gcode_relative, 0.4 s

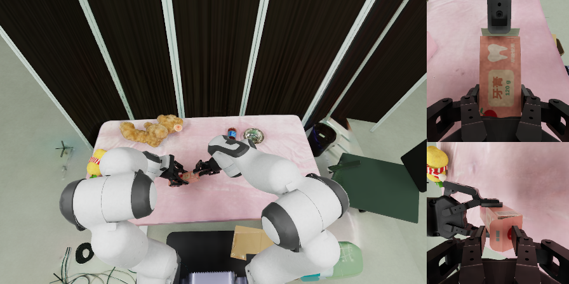R 393 79 191, -4 70 -71, 5 -71 -70, 33. L 387 148 134, 4 -74 -67, -100 -6 0, 44. Camera -116 16 1197, 57 0 -82, 3 -100 2

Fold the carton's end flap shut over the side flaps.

T1 G91 G1 X-0.6 Y0.1 Z0.1 A0.0 B0.0 C0.0 S33.1
T2 G91 G1 X0.0 Y0.0 Z0.0 A0.0 B0.0 C0.0 S3.4
